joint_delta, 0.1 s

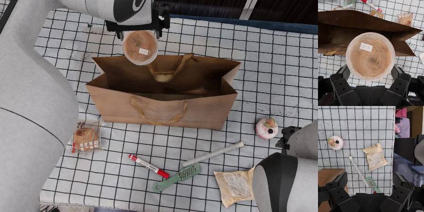R joints -1 -41 0 -155 1 112 45, 320 -253 297, -4 2 -100, -100 2 4, 85. L joints -14 7 1 -94 -3 97 113, 570 110 390, -8 -3 -100, -16 99 -2, 75. Camera 187 18 1095, 29 4 -96, 12 -99 0

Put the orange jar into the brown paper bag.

L483440487423524543498460
